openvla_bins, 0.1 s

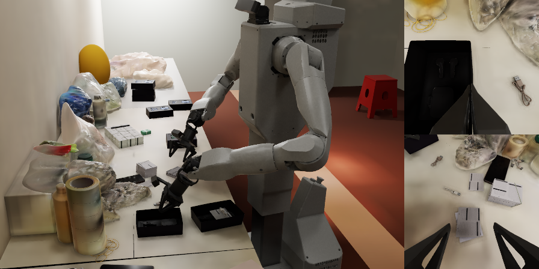R -116 108 2084, -43 87 -22, -78 -24 58, 84. L -155 290 1695, -59 78 20, -14 -34 93, 2. Camera 897, 0 -94 -34

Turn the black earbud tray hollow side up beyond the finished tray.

128 128 128 128 128 128 238 128 129 128 128 128 128 103
